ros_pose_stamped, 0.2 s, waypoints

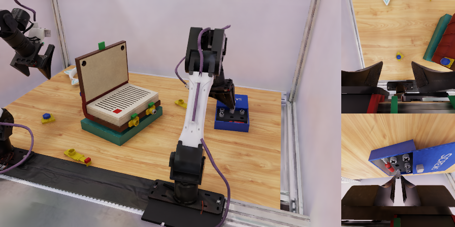R 433 -357 74, -1 -24 -97, 99 -13 2, 16. L 257 327 186, 58 -1 -82, -1 -100 0, 89. Camera -556 -440 623, 81 26 -52, 30 -95 0
right_pose: {position: {x: 0.4329, y: -0.3574, z: 0.0736}, orientation: {x: 0.747, y: 0.654, z: -0.083, w: 0.088}}
right_gripper: {position: 0.0160}
left_pose: {position: {x: 0.2572, y: 0.3268, z: 0.1856}, orientation: {x: 0.953, y: -0.003, z: 0.302, w: 0.004}}
left_gripper: {position: 0.0891}

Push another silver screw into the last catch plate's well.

right_pose: {position: {x: 0.3999, y: -0.3515, z: 0.0966}, orientation: {x: 0.763, y: 0.646, z: -0.020, w: 0.006}}
right_gripper: {position: 0.0000}
left_pose: {position: {x: 0.2573, y: 0.3268, z: 0.1856}, orientation: {x: 0.953, y: -0.004, z: 0.303, w: 0.004}}
left_gripper: {position: 0.0897}
